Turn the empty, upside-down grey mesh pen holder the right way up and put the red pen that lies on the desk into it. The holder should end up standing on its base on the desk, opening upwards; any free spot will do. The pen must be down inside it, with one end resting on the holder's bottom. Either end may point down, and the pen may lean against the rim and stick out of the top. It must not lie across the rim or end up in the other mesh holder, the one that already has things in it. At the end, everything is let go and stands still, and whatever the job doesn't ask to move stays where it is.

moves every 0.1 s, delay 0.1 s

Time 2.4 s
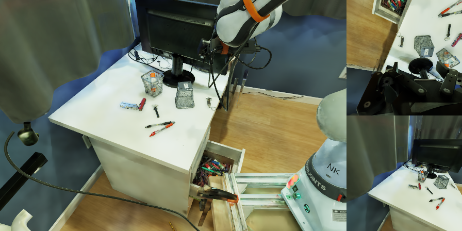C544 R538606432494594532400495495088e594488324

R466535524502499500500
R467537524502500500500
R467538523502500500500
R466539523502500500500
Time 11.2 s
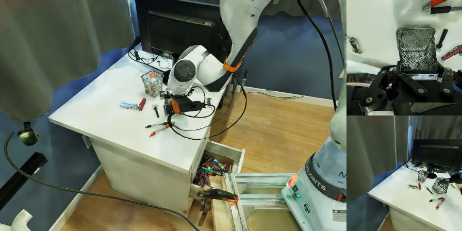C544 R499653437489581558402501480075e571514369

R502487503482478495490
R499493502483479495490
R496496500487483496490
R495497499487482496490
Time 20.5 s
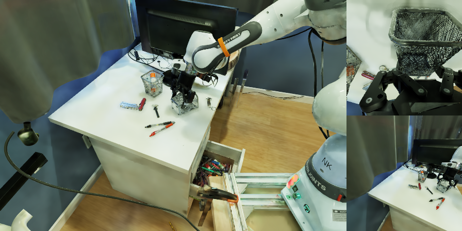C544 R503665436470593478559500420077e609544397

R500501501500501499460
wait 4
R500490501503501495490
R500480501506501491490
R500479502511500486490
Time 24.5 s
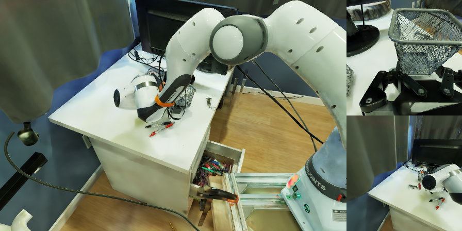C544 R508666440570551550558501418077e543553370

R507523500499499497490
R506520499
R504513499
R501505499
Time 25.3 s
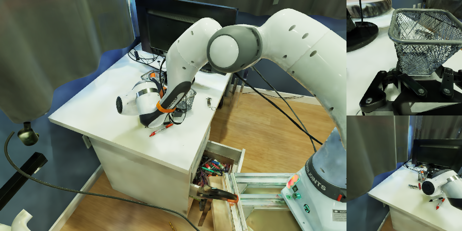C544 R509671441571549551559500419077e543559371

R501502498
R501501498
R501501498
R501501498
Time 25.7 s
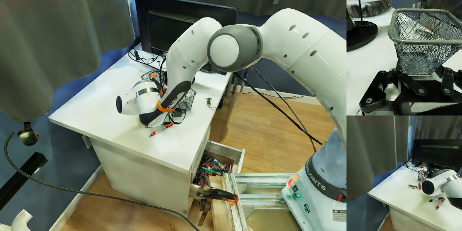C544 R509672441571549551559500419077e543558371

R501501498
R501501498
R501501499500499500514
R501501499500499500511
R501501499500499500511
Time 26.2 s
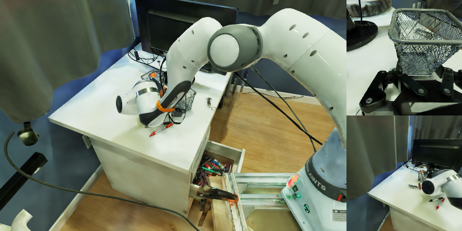C544 R509672441571549551559500419077e543558371

R501500499500500500506
R500497502
R499496503
R499496503
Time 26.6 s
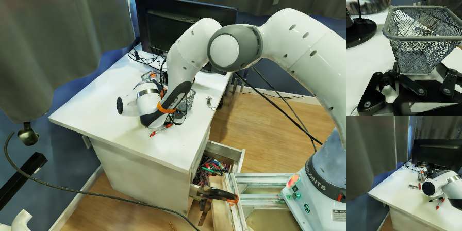C544 R509673440570550551559499419087e543558371

R499496502
R499496502
R499497502
R500498501
R486487490
R472475478
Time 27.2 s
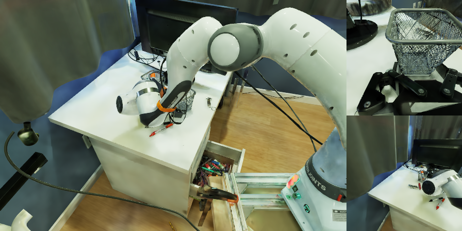C544 R509672441570550551559499419087e543558371

R464471468499500502493
R462470460496500504493
R466474460495500504493
R473481460492500507487
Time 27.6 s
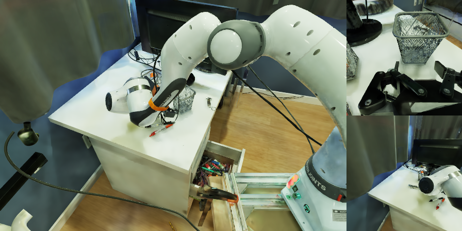C544 R498665433567554551560501420081e541554368

R478487460490500509489
R484492462490500509492
R484494461489499511488
R483495459488499513488
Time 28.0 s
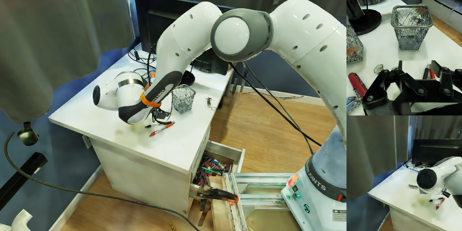C544 R488661423561564546560501420068e541549366

R485495461489500513491
R485493459489500513489
R485493460489500513489
R486494461490500512491
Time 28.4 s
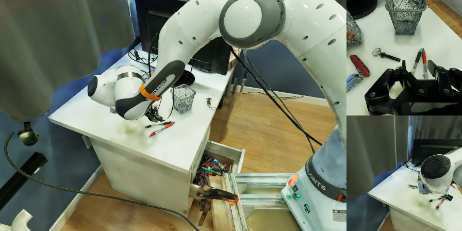C544 R481660412551577539560500420050e544542367

R493495471493500508500
R496496475494500507488
R497498477494500506488
R496498478494500506491
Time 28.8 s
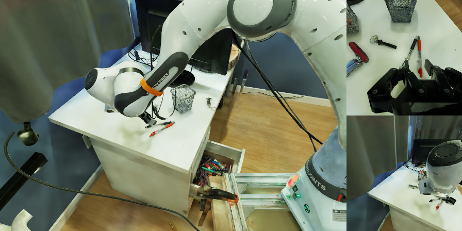C544 R476658404543584533561500421038e547537367

R497497480495500505500
R498497483496501504500
R499497484496501504500
R500498485496500503500
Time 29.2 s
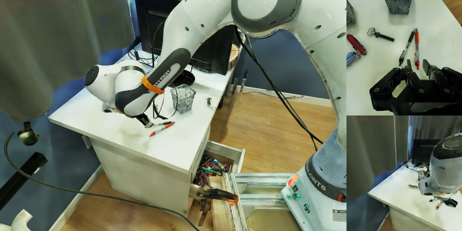C544 R473658400538588529561500421033e548535368

R500498486496500503500
R500498487497500503500
R501497488497500502500
R503498491
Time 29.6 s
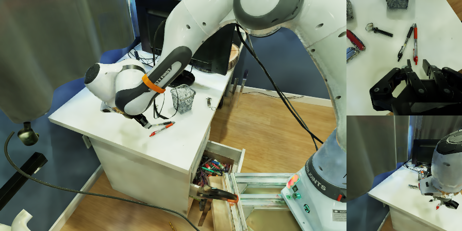C544 R472658397535590527561500421033e549534368

R504498492
R504498494
R504498494
R504498495
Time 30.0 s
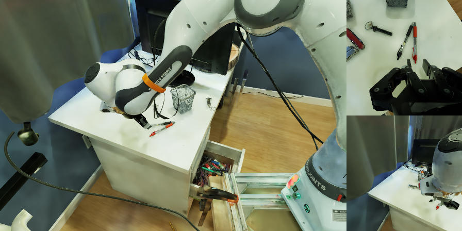C544 R471658396534590526561500421033e549534368

R504498496
R503499497
R502499498
hold
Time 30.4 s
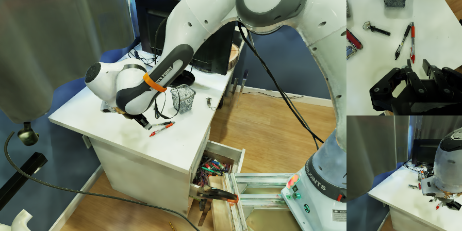C544 R472657395534590525561499421033e550533368

hold
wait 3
R504513505
R508524508
R508525508
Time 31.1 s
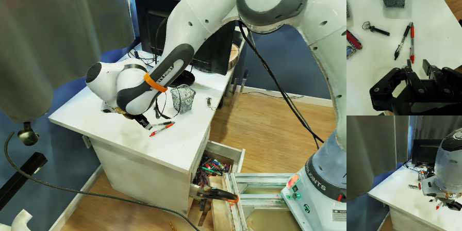C544 R473658395534591525561499421033e550533368

R509529510
R507529510
R505528511
R502522510
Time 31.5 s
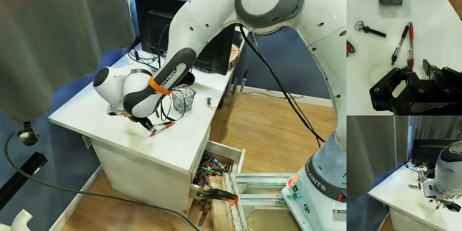C544 R477664396535591523560497420033e551534370

R501520510503499501500
R500518509503499501500
R501517509503499500500
R500515509503498500500
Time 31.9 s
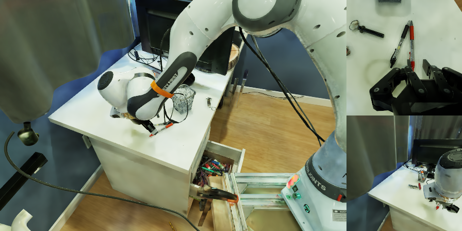C544 R478668397534591522559498419033e550536371

R500515509503498500500
R500516509503498500500
R500516509503498500500
R500516509503498500500
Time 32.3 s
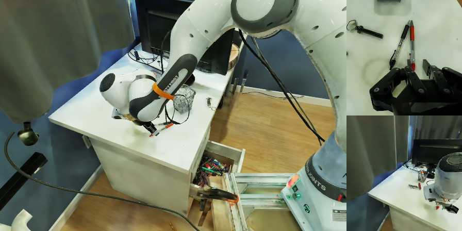C544 R479670398534591523559498419033e550537371

R499513508503498500500
R498511508503498500500
R497509507503498500500
R497508507503498500500
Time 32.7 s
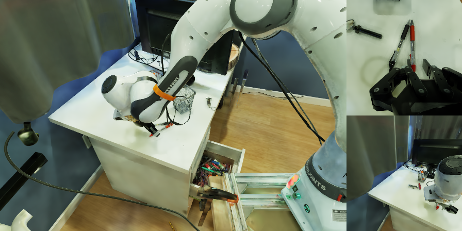C544 R480672398535591523559497419033e550538371

R497508507503498500500
R497508507503498500500
R497507506
R497506504
R496503503
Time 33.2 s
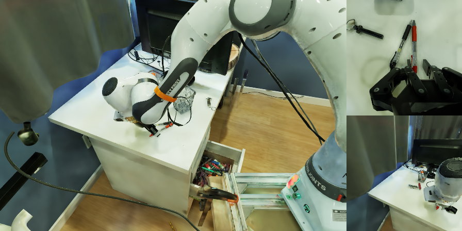C544 R480674399534591525561499420033e550539372

R496501502
R497499502
R498499501
hold
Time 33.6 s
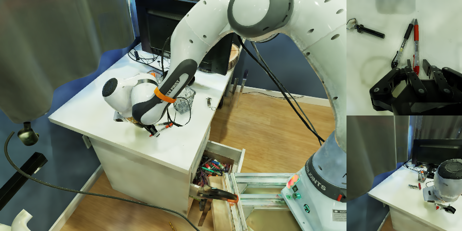C544 R479674400534591525560500420033e550540372

hold
hold
hold
hold
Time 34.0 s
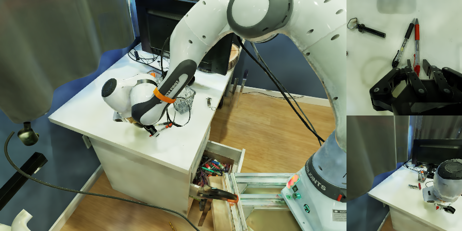C544 R479674400534591526561500421033e549540372

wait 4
R501499499500500500466
R501499499500500500466
R501499499500500500470
R501499499500500500479
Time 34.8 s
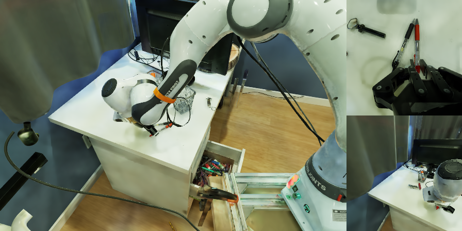C544 R479674400534591526561500421017e549540372

R501499499500500500486
R501499499500500500486
R501499499500500500486
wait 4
R502475500499501501490
R503452502
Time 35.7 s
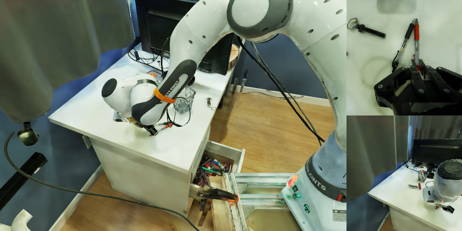C544 R479674400534591526561500421014e550539371

R506431507497503505490
R511418512495504508490
R518414516493505510490
R523416518492505512490
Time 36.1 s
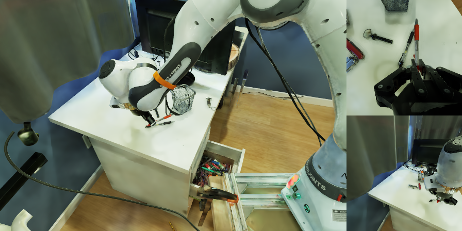C544 R477657403530592524558502418014e555529370

R524421520491505515490
R524426521491506517490
R525437525490507520490
R525447528490508522490
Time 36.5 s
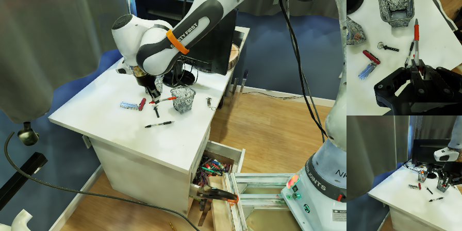C544 R482634411518597514550503414014e571514369

R526462531490509524490
R525473532490509524490
R524483533490509524490
R522488533490509525490
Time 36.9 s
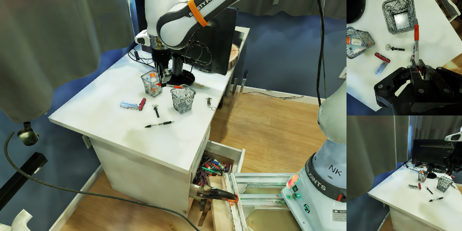C544 R489622421496600503540504408013e585506367

R513491522493506518490
R511492521494506517490
R505492518495506517490
R503492519495505518490
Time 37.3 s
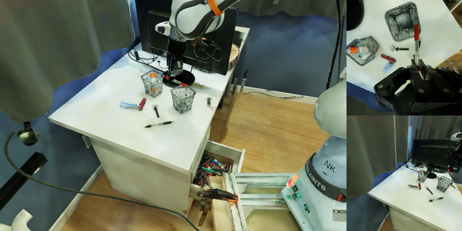C544 R496621429481598496532502405013e594504369

R502493516496504514490
R502494517496503513490
R499494515497503512490
R498493515497503512490
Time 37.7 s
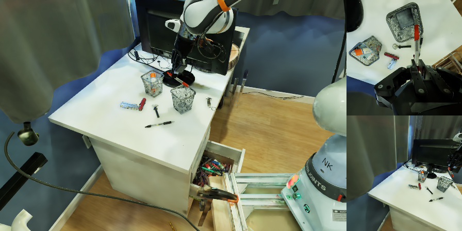C544 R499621433469595492526501403013e600506371

R499493515498503511490
R499493514498502510490
R500492514498502510490
R499492514499502510490
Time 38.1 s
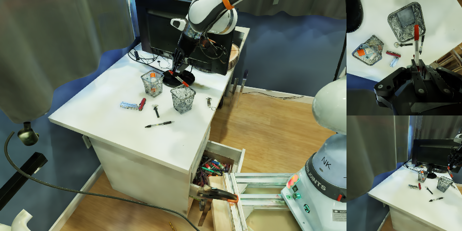C544 R500621436462592490523499403013e604507373

R499492514499502509490
R498492512500502508490
R497492509500501507490
R495492508501500506490
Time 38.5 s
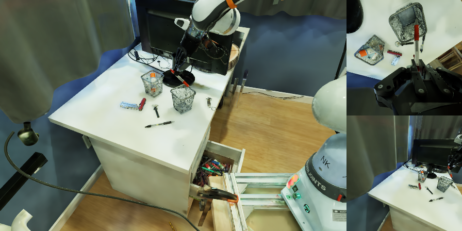C544 R501621437458590489521498402013e607509375

R496492507501500505490
R496492508501500504490
R496492508502500504490
R498493507501500504490
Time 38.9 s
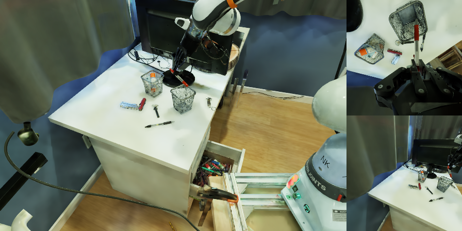C544 R500620438457589489521498402013e607509375

R499495506
R499497503
R499499502
R498500500
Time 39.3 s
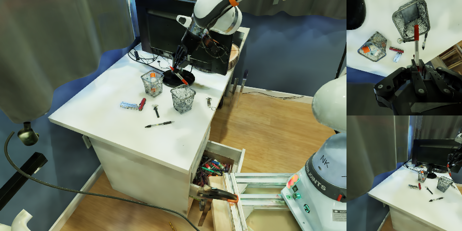C544 R500619439454588490521500402013e608509375

R498500500
hold
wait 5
R504508501499500507490
R509517502497500514490
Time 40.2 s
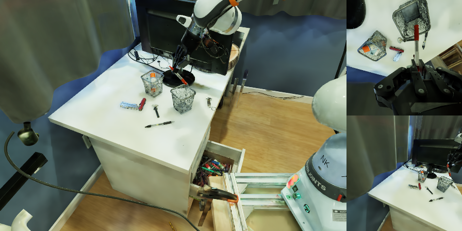C544 R500619439453588490521500402013e610510376

R515525502495500520490
R519530502494501524490
R516536501494501524490
R509538499495501522490
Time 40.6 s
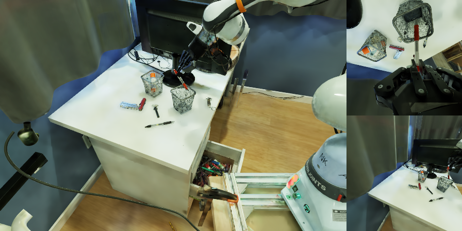C544 R504626441440579487521500402013e619518381

R501531497497500517490
R495527496498500511490
R493523496500500506490
R495521498
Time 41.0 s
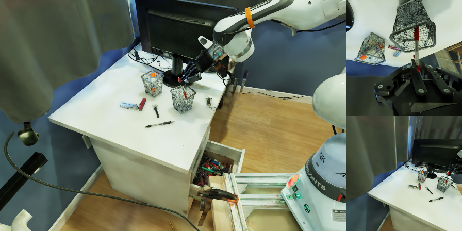C544 R507636441429568484521499402013e630532388

R497520500
R498518501
R499517502
R499515502502499498490
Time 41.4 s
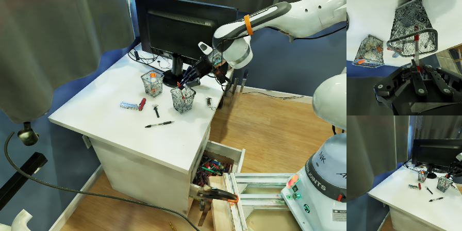C544 R506641440426565484520498402013e631538390

R500515502502499498490
R500515502502499498490
R500515502502499498490
R500513502503499498490
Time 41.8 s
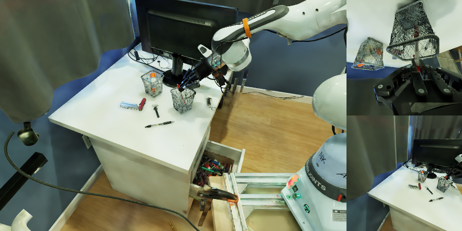C544 R506644440426565484520498402013e631539391

R500510502503499498490
R500507502503498498490
R500506502502498498490
R500505502502498497490
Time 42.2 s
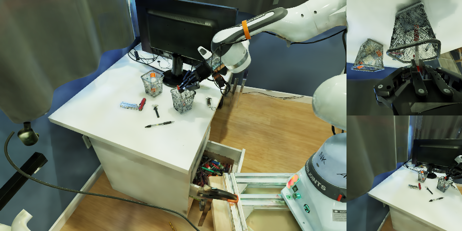C544 R505646440426565484520499402013e630541392

R500505501502499498490
R500503500
hold
hold
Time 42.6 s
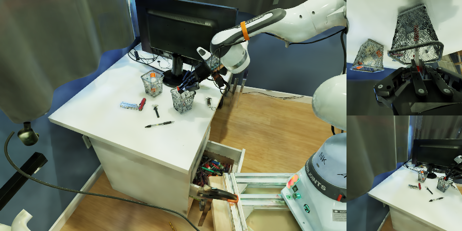C544 R505647440427567484522501402013e630541392

hold
hold
hold
hold
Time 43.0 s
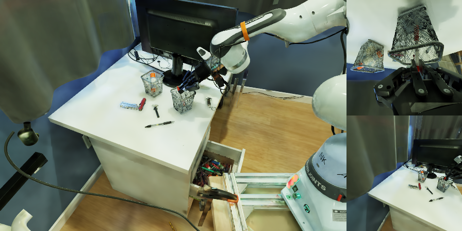C544 R505647441427567485521500402013e630541392

hold
R501500499500500500516
R501500499500500500516
R501500499500500500516
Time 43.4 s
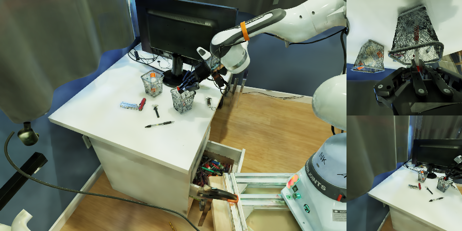C544 R505647441427567485521500402018e630541392

R501500499500500500508
hold
hold
hold
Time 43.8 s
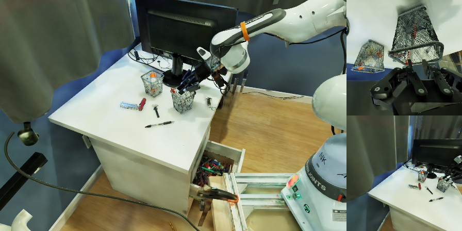C544 R505647441427567485521500402030e630541392

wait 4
R509480500500500500505
R517460503500500500505
R524441504499500499526
R529430501499499499522
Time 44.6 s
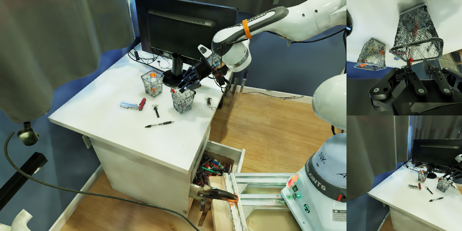C544 R507642442426566486520501402036e632539390

R531427498499498498540
R529428496498498498540
R520450494498499498532
R512471493498499498522
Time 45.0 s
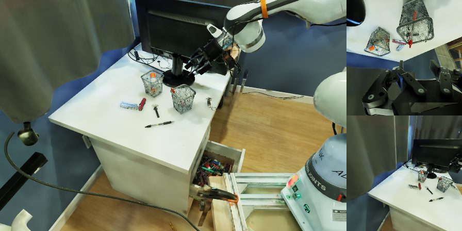C544 R514622445426566486520502402070e638529382

R504487492498499499513
R500493493
R499493495
R500492498
